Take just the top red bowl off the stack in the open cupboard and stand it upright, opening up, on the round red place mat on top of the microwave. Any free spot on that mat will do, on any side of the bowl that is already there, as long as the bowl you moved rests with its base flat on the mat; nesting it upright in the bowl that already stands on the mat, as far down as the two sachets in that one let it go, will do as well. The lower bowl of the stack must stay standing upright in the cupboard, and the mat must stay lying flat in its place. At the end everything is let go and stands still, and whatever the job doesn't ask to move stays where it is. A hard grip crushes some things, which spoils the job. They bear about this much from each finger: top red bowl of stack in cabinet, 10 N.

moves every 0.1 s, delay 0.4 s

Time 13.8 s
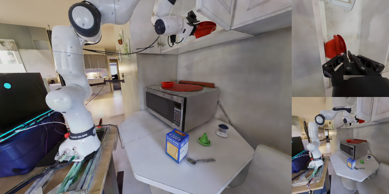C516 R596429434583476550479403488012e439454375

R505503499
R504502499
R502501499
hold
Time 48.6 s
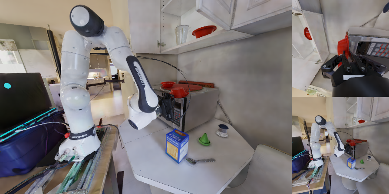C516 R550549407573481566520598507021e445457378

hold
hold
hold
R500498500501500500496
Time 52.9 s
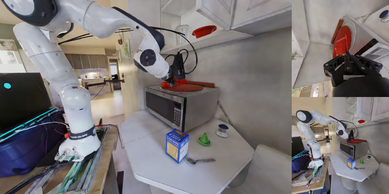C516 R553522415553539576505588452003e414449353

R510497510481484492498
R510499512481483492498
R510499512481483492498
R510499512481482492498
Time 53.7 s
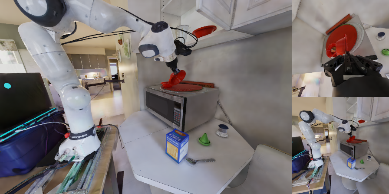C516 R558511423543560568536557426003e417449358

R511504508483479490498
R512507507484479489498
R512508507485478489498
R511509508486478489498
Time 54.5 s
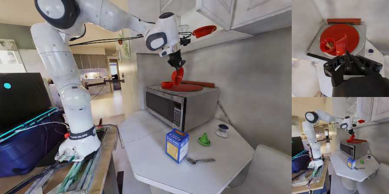C516 R564506430538572557571517432003e424449365

R510509509487478487498
R509511509488478486498
R509513508490479484498
R510514508491479483498
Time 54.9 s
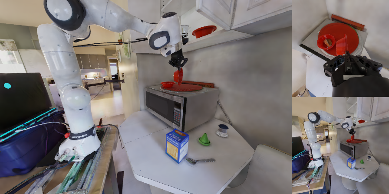C516 R568505432538574555584497446003e427450368

R511514508493480482498
R511514509494480481498
R511515509494480481498
R510515508494481481498
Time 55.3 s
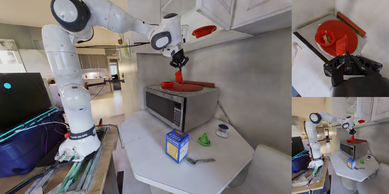C516 R571505434540575554591477465003e430451371

R509516508494481481498
R510517508494482480498
R510518508494482480498
R511520509494484479498
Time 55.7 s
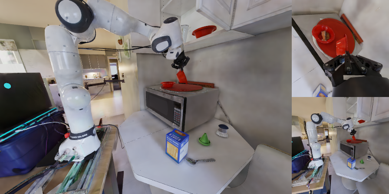C516 R575506436544570556589456485003e432451373

R512522509495485478498
R513524509495486477498
R514525508495487476498
R510521504496491483498
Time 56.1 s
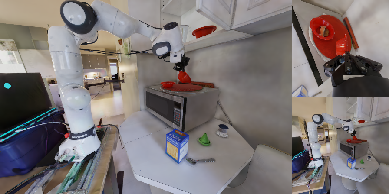C516 R578507438548565559580440501003e433452375

R510520503497492484498
R509517503497492485498
R510515503498493485498
R509513502498495489498
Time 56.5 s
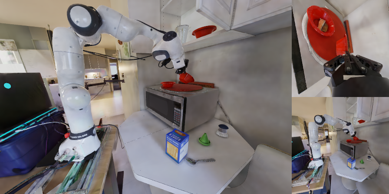C516 R582511442554555564560422516003e436453378

R509512502498495490498
R510511503498495490498
R511511503499495489498
R511512504499494489498
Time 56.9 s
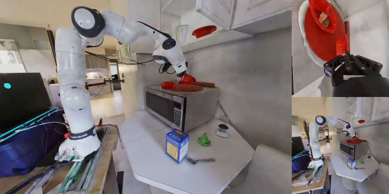C516 R584514443557549566548415521003e438454380

R510511503499495491498
R508509503500496494498
R506507503501496496498
R504505502501497498498
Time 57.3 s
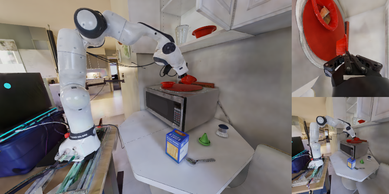C516 R586515444559544567537411526003e440455381

R503505501502497498498
R502505501502498499498
R502506501502498499498
R502506500
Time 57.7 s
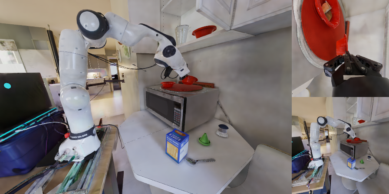C516 R588517445560542568532409528003e441456382

R502504500
R501502501
hold
R499499502
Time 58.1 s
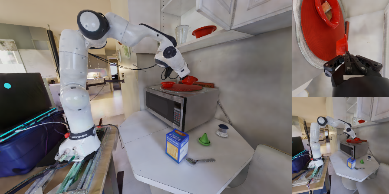C516 R588517445560541569531409528003e442456382

hold
hold
hold
hold
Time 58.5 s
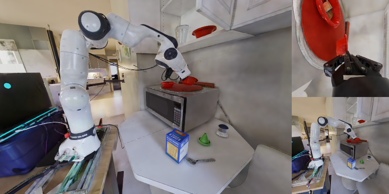C516 R588518445559540570530409527003e443457382

R499501499
R499502498501500499498
R499506498502500498498
R499510497503500497498
R498515496504499496498
R497517496504499496498
R496517495504498496498
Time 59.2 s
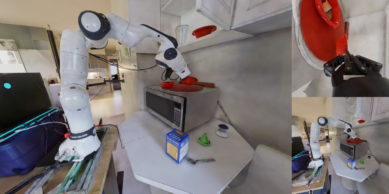C516 R588518445559540570530408527003e443457382

R495515496504498496498
R495512497504499497498
R495511497503499497498
R495511497503499497498
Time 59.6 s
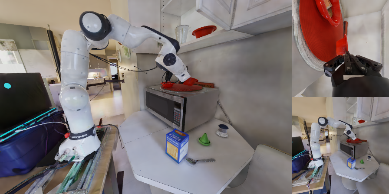C516 R589521445562534571526406522003e444457383

R495510498503499497498
R495509497503499498498
R495509497
R495506498
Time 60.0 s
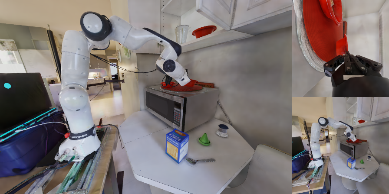C516 R589524444562529572522404519003e445458383

R495504498
R495503499
R496503499
R496503498
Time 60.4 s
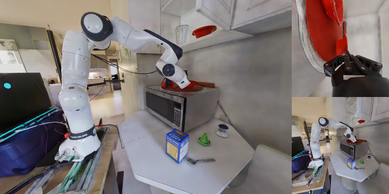C516 R589526444563525573520403517003e446458383

R496503498
R497502498
R498500498
R498500499
R498500499
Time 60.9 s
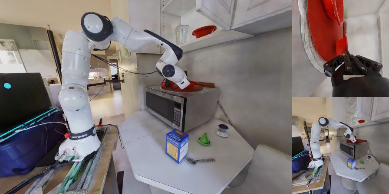C516 R588527444563525574520403516003e446458383

R498499499
R498499499
R498499500
hold
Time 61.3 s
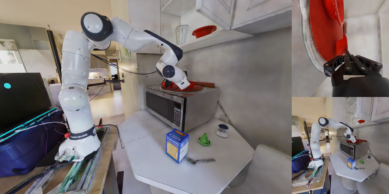C516 R588527443562525574520403516003e446458382

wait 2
R499499501500500499520
R500500501500500499520
R500500501500500500518
R500499501500500500509
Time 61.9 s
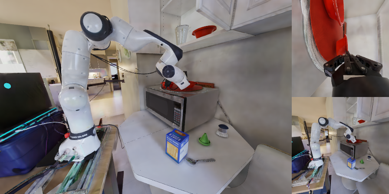C516 R588527443562525574520403516003e446458382

hold
hold
hold
hold
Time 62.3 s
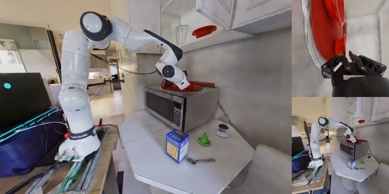C516 R588527443562525574519403516022e446458382

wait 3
R500501499499500499500
R498502498497499499500
R497506497495499499500
R495509495494499500500
R494513494493499502500
R493515494492499503500
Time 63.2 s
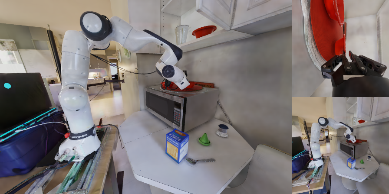C516 R587527443562525574519403517022e445458382

R492515493493499504500
R491514492494500505500
R487509486496500504500
R483505481497500503500
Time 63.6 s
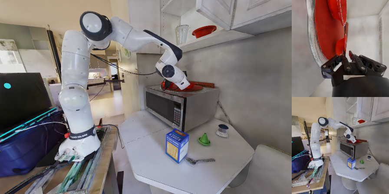C516 R587529442562527574518404520022e445458382

R477495474498500503500
R472486470
R468472466
R465463464
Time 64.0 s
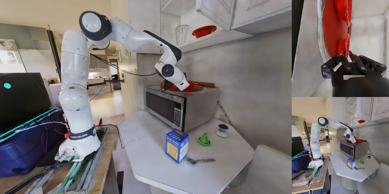C516 R585533440561532572521405525022e444457381

R467462468
R470466472
R478479482
R486491489
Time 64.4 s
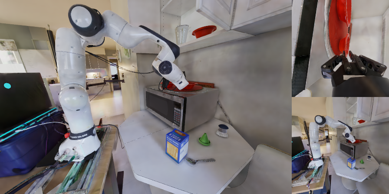C516 R579529432561534572521406526022e438454376

R493500494
R498504497
R500504498
R502501499
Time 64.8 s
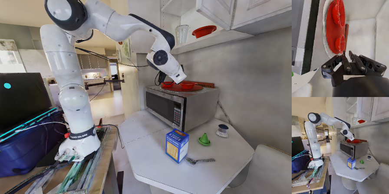C516 R573519425561533572521406525022e429450368

R502499500
R502499500
R502499500
R502498500
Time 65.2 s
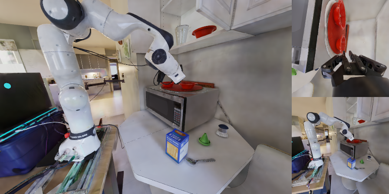C516 R570519424560534572523406526022e427450367

R502498500
R502498500
R502499501
R502499501
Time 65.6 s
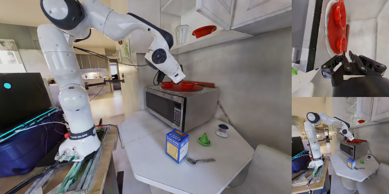C516 R570519424560535572523406526022e427450367

hold
hold
hold
hold
hold
